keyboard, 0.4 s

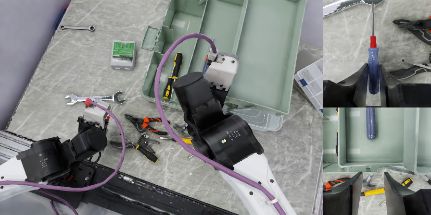R 118 540 145, 24 71 67, 96 -6 -28, 32. L -186 686 75, 21 76 61, 95 0 -31, 17. Camera 763, 1 98 21, 100 -1 0

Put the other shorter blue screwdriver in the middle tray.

R> d18 f12 s38 i1 L> d36 r30 w8 k2 e1 l1 x17
